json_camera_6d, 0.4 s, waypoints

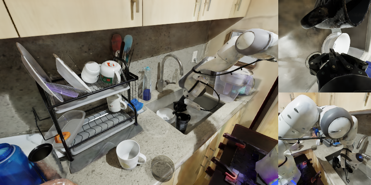R 282 164 1083, -50 77 40, -86 -41 -30, 5. Camera 790, -2 -86 -52
{"arm": {"position": [0.282, 0.164, 1.083], "rotation": [0.063, 0.496, -0.866, -0.864, -0.407, -0.297], "gripper": 0.005}}

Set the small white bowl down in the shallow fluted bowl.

{"arm": {"position": [0.275, 0.178, 1.105], "rotation": [0.067, 0.512, -0.856, -0.845, -0.427, -0.322], "gripper": 0.002}}
